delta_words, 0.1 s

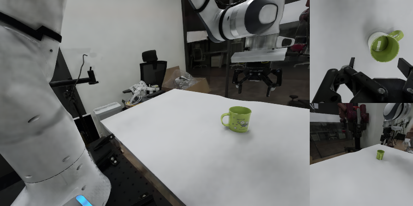R 369 224 483, 0 100 0, -68 0 73, 88. Camera 399, -6 38 92, 99 15 0

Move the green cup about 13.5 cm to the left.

R right 1 up 2 tipaway 0 open 1
